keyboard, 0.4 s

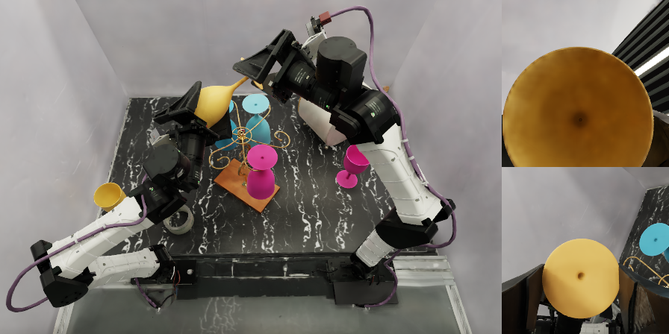R -12 417 474, -72 8 69, 43 83 35, 75. L -103 468 451, 7 -18 98, -52 -85 -12, 88. Camera 959, -3 86 51, 100 3 0

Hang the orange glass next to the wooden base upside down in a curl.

R> r1 x20
